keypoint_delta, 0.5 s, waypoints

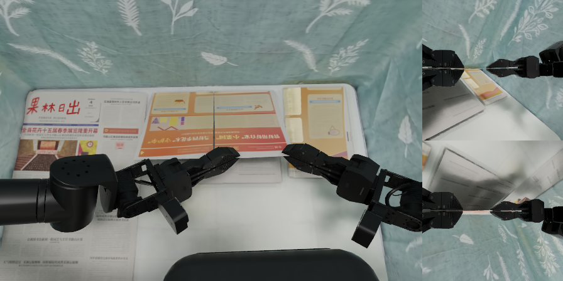R 178 614 150, -80 37 48, -6 -83 55, 1. L 48 617 143, 86 25 45, 3 85 -53, 2. Camera 761, 0 96 28, 100 0 0

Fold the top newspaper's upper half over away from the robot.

R500500500502524484498477515 L500498501500497502500505497
